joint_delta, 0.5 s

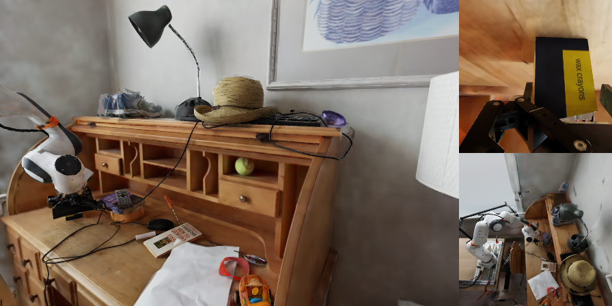R joints 59 38 -29 -118 114 134 -137, 516 412 60, 18 73 -66, -97 24 1, 73. Camera 228 -654 460, 77 61 -19, 62 -78 1

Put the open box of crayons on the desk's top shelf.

R500523502523503510510501
